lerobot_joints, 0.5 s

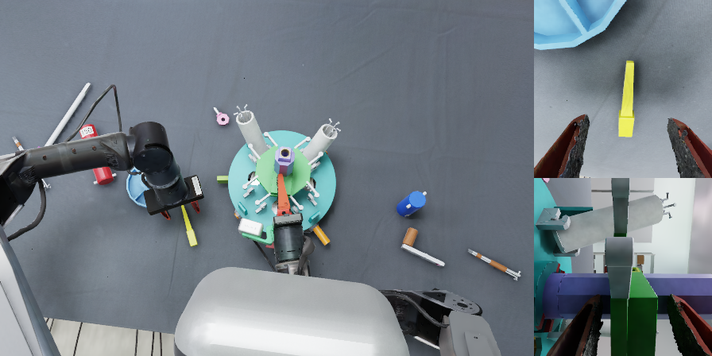R joints -17 165 -61 -149 -84 -12, 387 17 140, 97 24 1, -1 0 100, 41. L joints -20 137 -69 4 81 -92, 332 214 48, -27 -12 -96, 41 -91 -1, 52. Camera 159 23 1027, 26 3 -96, 10 -99 0
{"right_j1.pos": -17.3, "right_j2.pos": 165.1, "right_j3.pos": -61.2, "right_j4.pos": -149.1, "right_j5.pos": -83.9, "right_j6.pos": -11.8, "right_grip.pos": 50, "left_j1.pos": -20.1, "left_j2.pos": 137.1, "left_j3.pos": -69.3, "left_j4.pos": 4.4, "left_j5.pos": 81.1, "left_j6.pos": -91.9, "left_grip.pos": 62}

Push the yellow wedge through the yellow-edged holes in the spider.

{"right_j1.pos": -17.4, "right_j2.pos": 165.0, "right_j3.pos": -61.2, "right_j4.pos": -149.1, "right_j5.pos": -83.8, "right_j6.pos": -11.7, "right_grip.pos": 51, "left_j1.pos": -18.8, "left_j2.pos": 136.5, "left_j3.pos": -67.9, "left_j4.pos": 6.7, "left_j5.pos": 79.8, "left_j6.pos": -92.5, "left_grip.pos": 38}
